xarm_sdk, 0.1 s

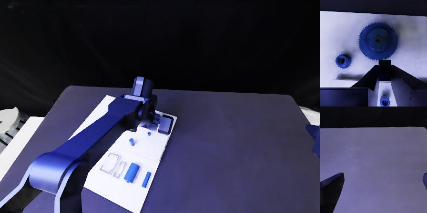R 354 -253 274, 77 -2 -64, -2 -100 0, 86. L 481 164 66, 46 -12 -88, -25 -97 0, 9. Camera 178 94 543, 62 6 -78, 8 -100 -2
right.set_servo_cartesian([353.9, -252.8, 274.0, 179.8, -50.1, -1.1])
right.set_gripper_position(850)
left.set_servo_cartesian([480.7, 164.2, 66.3, 180.0, -28.2, -14.2])
left.set_gripper_position(89)

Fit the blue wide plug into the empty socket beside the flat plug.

right.set_servo_cartesian([354.0, -252.8, 274.2, 179.9, -50.2, -1.1])
left.set_servo_cartesian([475.9, 246.9, 63.8, 179.2, -26.1, -15.2])
left.set_gripper_position(0)
